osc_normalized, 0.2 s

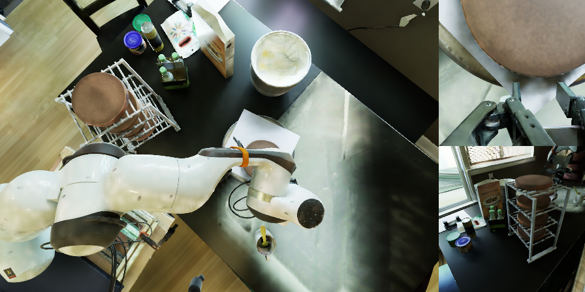R 475 -550 134, 8 11 -99, 81 -59 0, 46. Camera 430 -375 968, 7 9 -99, 54 -84 -4

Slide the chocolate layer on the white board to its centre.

[0.047, 0.061, 0.002, 0.000, 0.000, 0.000, -0.04]
